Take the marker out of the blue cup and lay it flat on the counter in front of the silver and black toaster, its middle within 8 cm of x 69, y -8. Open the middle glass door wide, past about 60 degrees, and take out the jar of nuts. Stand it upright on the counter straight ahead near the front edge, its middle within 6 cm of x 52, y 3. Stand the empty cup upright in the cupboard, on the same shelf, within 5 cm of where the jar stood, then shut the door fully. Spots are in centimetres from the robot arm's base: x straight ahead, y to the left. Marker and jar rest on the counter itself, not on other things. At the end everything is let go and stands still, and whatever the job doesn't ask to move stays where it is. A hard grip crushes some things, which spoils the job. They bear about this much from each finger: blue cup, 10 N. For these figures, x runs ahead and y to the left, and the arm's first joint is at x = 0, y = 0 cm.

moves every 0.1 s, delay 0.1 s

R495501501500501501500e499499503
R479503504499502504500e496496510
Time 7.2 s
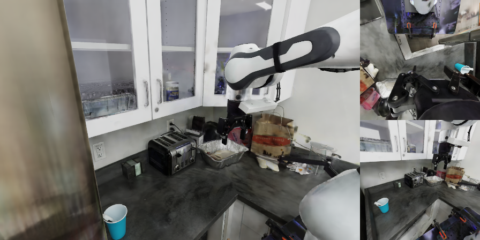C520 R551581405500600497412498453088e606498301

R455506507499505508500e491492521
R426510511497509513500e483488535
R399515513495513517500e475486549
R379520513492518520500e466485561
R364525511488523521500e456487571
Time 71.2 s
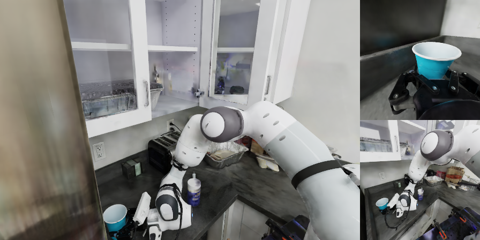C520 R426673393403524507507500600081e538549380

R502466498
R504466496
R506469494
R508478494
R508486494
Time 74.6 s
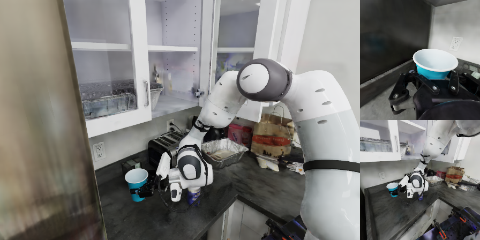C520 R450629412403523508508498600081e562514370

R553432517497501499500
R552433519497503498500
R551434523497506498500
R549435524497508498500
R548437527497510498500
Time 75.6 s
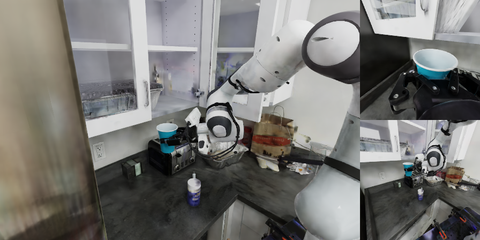C520 R482584440408523533533499594081e583495340

R543439535498515499500
R542439538498515499500
R541438540497515499500
R540438542497515500500
R535440543498515500500
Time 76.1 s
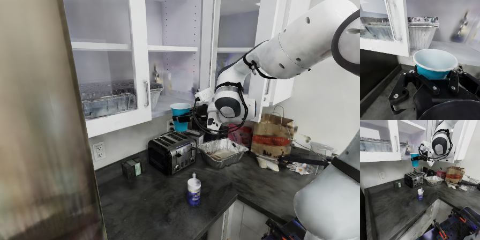C520 R497563455417523551552499586081e587494330

R531444544498515500500
R517454545498512500500
R505462546498510500500
R498477536498506500500
R485489537497504500500
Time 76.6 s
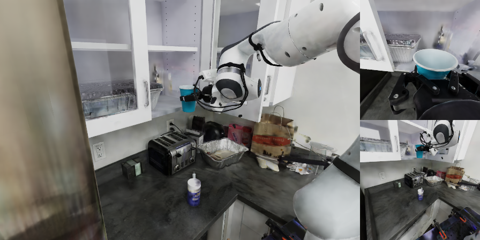C520 R504546468425522563564498577081e587494330

R475497538497503500500
R473499536497502499500
R468500539497502500500
R465500541
R465500540
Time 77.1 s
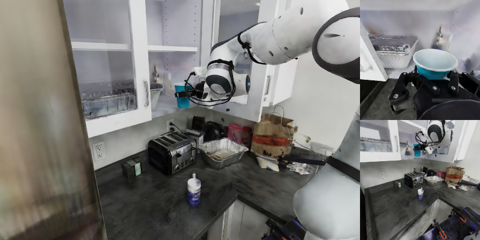C520 R497546477426523563565499576081e584495339

R463500541
R463501541
R467501538
R471504535
R476506531
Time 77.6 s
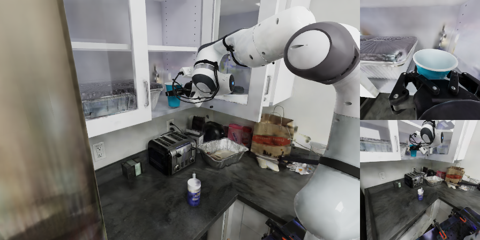C520 R484548488426523563565501576081e578499353

R483505524
R489507518
R493509513
R496508509
R497507507
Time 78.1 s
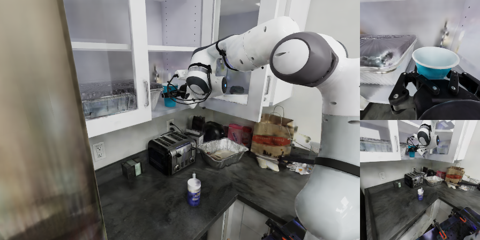C520 R480552492426524563565501576081e575503360

R497506506
R498506506
R498505506
R498505506
R498504506
